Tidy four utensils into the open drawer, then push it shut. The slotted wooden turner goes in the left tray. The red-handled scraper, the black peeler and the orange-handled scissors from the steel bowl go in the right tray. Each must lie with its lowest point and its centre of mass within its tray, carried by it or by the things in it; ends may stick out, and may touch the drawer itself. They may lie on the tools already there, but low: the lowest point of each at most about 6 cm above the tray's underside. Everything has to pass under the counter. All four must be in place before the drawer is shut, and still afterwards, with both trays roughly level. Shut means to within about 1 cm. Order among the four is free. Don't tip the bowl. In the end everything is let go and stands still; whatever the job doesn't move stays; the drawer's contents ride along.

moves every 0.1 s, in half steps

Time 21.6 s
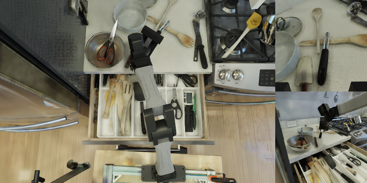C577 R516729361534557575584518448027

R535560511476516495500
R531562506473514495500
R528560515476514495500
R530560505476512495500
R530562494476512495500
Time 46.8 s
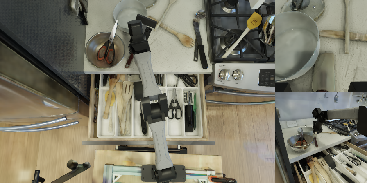C577 R507741374513569571593517466026

R497574494489500500500
R497568494489500500500
R499568496490500498500
R497568494490500498500
R497562494492500500500
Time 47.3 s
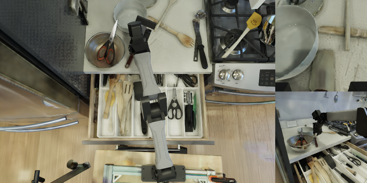C577 R507745374514570570593516466026

R499542496494500500500
R499520499
R497506500
hold
R499504499
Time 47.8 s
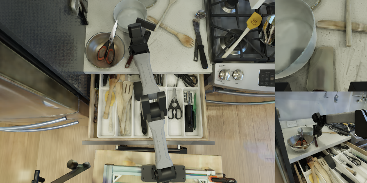C577 R507750374514571569593515466026

R499502496
hold
hold
hold
hold
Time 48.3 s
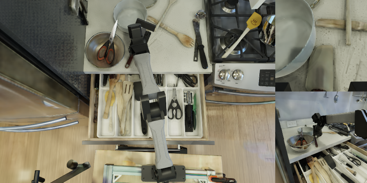C577 R507751374514572568593515465026

hold
R499500499
R499504499497498500500
R499504499
R499502499
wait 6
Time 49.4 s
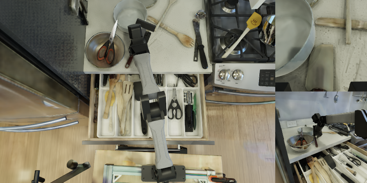C577 R507751373514572568593514465026

R500502500499500499473
R500502500499500499473
R500502500497500500484
R500502497497500500485
R502504496497500500485
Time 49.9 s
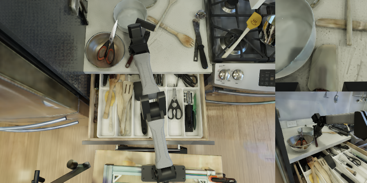C577 R507751374514572568593515465015

R500504494
R502502496
R502504496
R507482499501502501490
R510462502506502500490
R517440506510502502490
R522418509513504502490
R527396508517504503490
R530374505523502503490
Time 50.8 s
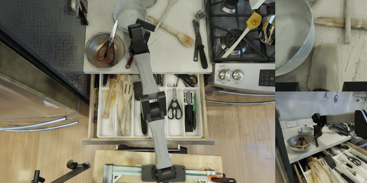C577 R507751373514573567593514465015

R539364485524498505490
R540358478530494505490
R538368473534490504490
R533380471535486505490
R528396468534482504490
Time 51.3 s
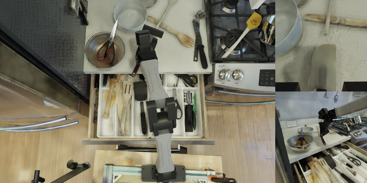C577 R515741357512575565594513468015

R526406464534482504490
R528410463532482502490
R529410461532480502490
R528410463532480502490
R528412460532480502490
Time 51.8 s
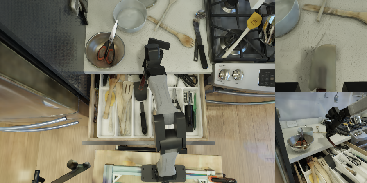C577 R520738341505574567596515477015

R528420457531480501490
R528426454530480499490
R528434451528480501490
R528440448528480501490
R530444447527480499490
